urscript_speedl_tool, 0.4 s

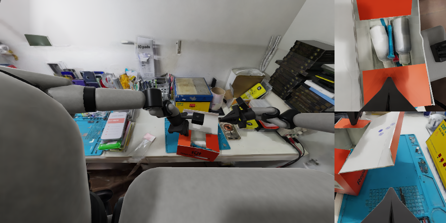R 277 441 366, -91 42 4, 5 1 100, 0. L 86 440 281, 49 86 -15, -30 0 -95, 0. Base. Camera 549, 0 72 70, 100 0 0

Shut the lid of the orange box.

speedl(in_tool([0.008, 0.011, 0.071, -0.06, 0.02, 0.00]), a=5) # right
rq_move(255) # right
speedl(in_tool([-0.005, 0.006, -0.076, 0.00, -0.04, -0.03]), a=5) # left
rq_move(142) # left
set_base([0.000, 0.000, -0.003])
